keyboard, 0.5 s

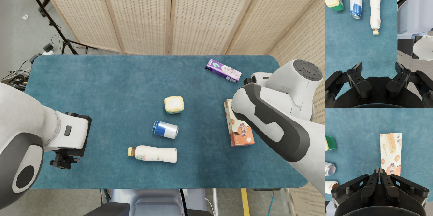R 330 673 232, -4 100 0, 100 4 0, 1. L -247 538 87, 0 100 -1, -9 -1 -100, 85. Camera 839, 1 93 36, 100 -1 0

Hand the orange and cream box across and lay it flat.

R> f2 w1 q1 x1
